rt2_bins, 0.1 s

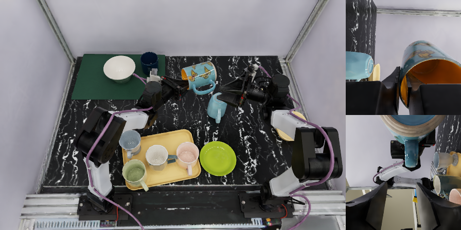R 339 -131 264, 34 94 0, -3 1 -100, 47. L 427 -24 207, 74 -67 -6, 6 -2 100, 7. Camera -164 53 958, 51 -1 -86, -1 -100 0

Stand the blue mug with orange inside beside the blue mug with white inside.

0 128 128 128 128 128 128 117 128 128 128 128 128 128 255
